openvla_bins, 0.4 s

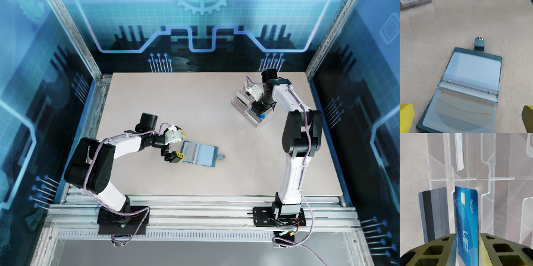R 279 -110 1068, -4 25 97, 78 -59 18, 19. L -71 55 967, 86 20 46, 7 86 -50, 93. Camera 953, -1 -50 -87

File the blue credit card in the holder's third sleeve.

128 128 128 128 128 128 52 128 128 128 128 128 128 254
